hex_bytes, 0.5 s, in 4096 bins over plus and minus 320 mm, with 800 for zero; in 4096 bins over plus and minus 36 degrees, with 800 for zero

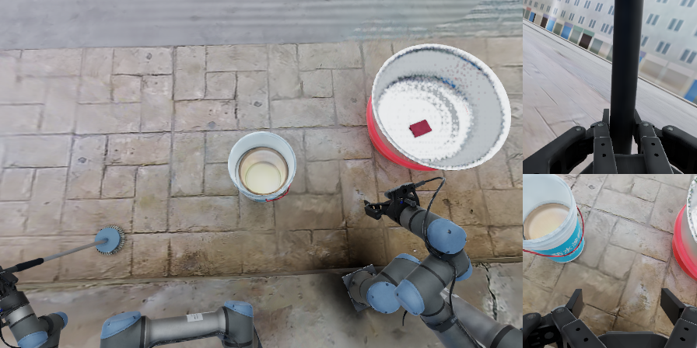R 404 940 133, -17 88 45, 92 -2 38, 88. L -997 1070 -130, -62 -1 79, 71 -44 55, 26. Camera 1555, 0 97 23, 100 0 0

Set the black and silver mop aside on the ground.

8008008008008008000008037FD7FD8137FB7F23BB
